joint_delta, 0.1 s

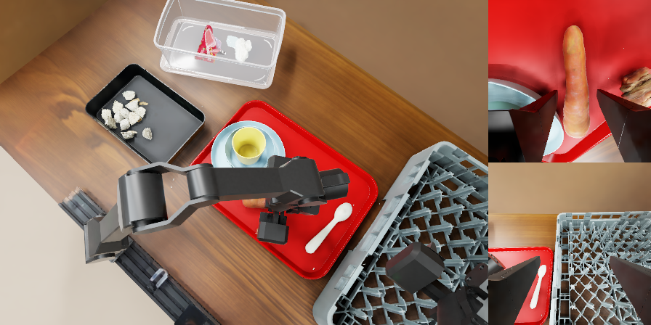R joints 1 69 73 -44 -1 0, 351 -241 294, 76 3 -64, 3 -100 -1, 86. L joints -37 123 89 -64 -5 20, 304 39 26, -5 15 -99, -85 -53 -4, 48. Camera 154 0 762, 24 19 -95, 65 -76 1

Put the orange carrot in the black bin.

L501504496505500500501
